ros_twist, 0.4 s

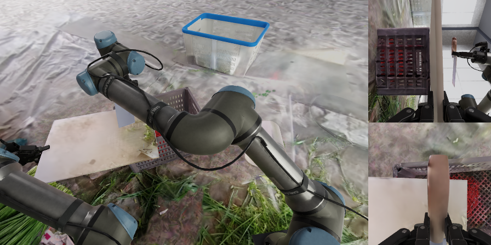R 713 227 399, 17 3 -99, 15 -99 0, 22. L 547 640 268, 31 -95 0, 0 0 100, 14. Camera 15 7 966, 64 -5 -76, -13 -99 -4

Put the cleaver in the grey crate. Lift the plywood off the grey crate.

right_twist: {linear: {x: 0.002, y: 0.002, z: -0.001}, angular: {x: 0.00, y: 0.00, z: -0.02}}
right_gripper: {position: 0.000}
left_twist: {linear: {x: -0.116, y: 0.185, z: -0.001}, angular: {x: -0.01, y: -0.01, z: 0.18}}
left_gripper: {position: 0.000}
